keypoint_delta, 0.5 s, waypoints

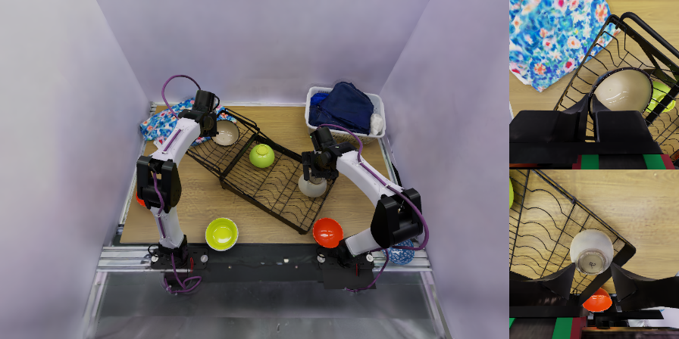R 247 848 453, 1 93 37, 100 -3 6, 74. L -174 806 632, 0 79 61, 100 -2 2, 8. Camera 949, 1 87 49, 100 -1 0

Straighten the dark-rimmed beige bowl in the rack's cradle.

R503473464495491501453497523 L507484510494500500510500500
